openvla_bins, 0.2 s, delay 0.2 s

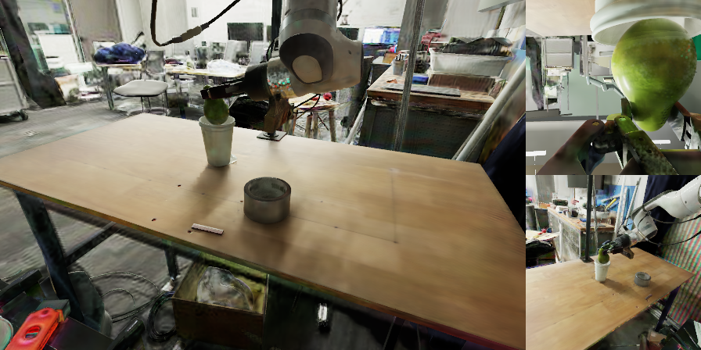R -124 -196 675, -88 4 47, -42 40 -82, 35. Camera 320, 2 -89 -46

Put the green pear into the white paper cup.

128 134 131 128 128 128 1
